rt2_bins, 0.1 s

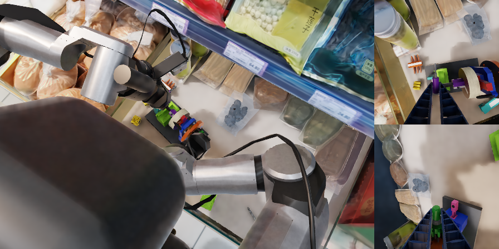R 318 -31 104, 64 -12 -76, -74 18 -65, 14. L 368 128 149, 40 -12 -91, -35 -94 -3, 10. Camera 112 -112 886, 28 18 -94, 54 -84 0

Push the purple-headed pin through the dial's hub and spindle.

0 128 128 128 128 128 128 255 121 128 128 109 146 140 255
